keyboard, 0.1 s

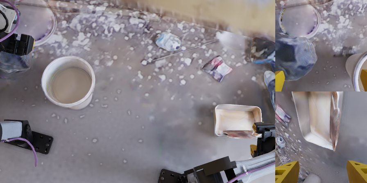R 384 1115 171, -23 87 44, -4 44 -90, 55. L -392 993 468, 13 88 46, 96 1 -28, 93. Camera 1303, 0 96 28, 100 0 0

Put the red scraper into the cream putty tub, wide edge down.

-
